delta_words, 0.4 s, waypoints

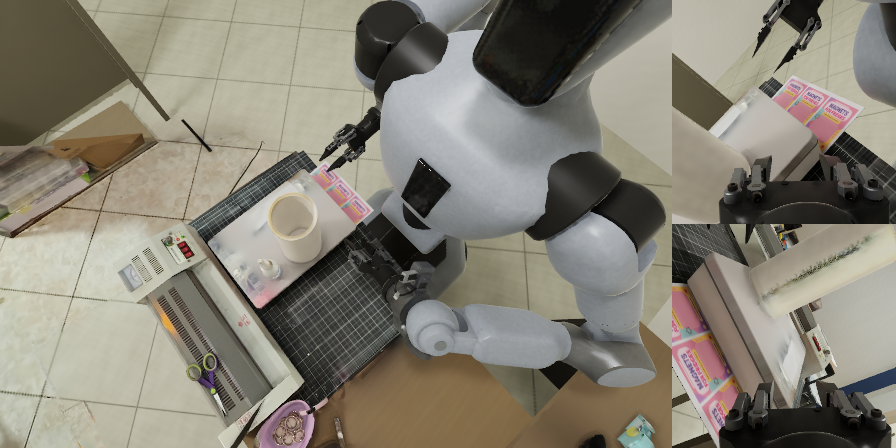R -25 813 419, -75 18 -63, -40 -89 22, 46. L 47 822 209, -44 55 71, 84 54 11, 52. Camera 904, 0 96 30, 100 0 0

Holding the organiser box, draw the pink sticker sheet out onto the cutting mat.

R right 72 down 69 away 18 tipaway 17 ccw 1 tipleft 13 close 1 L left 13 up 11 away 89 tipnear 13 cw 26 tipleft 1 close 2
